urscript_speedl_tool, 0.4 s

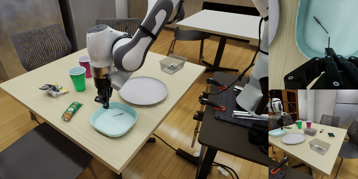R -128 528 623, -1 100 2, -34 1 -94, 3. Camera 583, 0 58 82, 100 1 0

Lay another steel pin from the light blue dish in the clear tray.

speedl(in_tool([0.001, 0.001, 0.000, 0.00, 0.00, 0.00]), a=5)
rq_move(255)
